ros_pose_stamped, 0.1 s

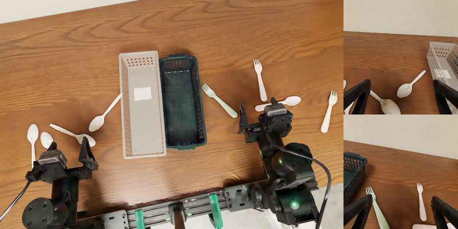R 247 -264 178, 96 -7 -27, -3 -99 17, 78. L 242 240 175, 97 -6 -25, -4 -100 7, 80. Camera 148 -6 753, 20 -5 -98, -20 -98 1
right_pose: {position: {x: 0.2471, y: -0.2640, z: 0.1778}, orientation: {x: 0.796, y: 0.038, z: 0.599, w: 0.076}}
right_gripper: {position: 0.0778}
left_pose: {position: {x: 0.2417, y: 0.2397, z: 0.1750}, orientation: {x: 0.792, y: 0.004, z: 0.609, w: 0.041}}
left_gripper: {position: 0.0799}

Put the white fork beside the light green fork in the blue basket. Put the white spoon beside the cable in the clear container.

right_pose: {position: {x: 0.2572, y: -0.2735, z: 0.1974}, orientation: {x: 0.840, y: 0.032, z: 0.535, w: 0.083}}
right_gripper: {position: 0.0625}
left_pose: {position: {x: 0.2482, y: 0.2610, z: 0.1898}, orientation: {x: 0.830, y: -0.004, z: 0.557, w: -0.018}}
left_gripper: {position: 0.0651}
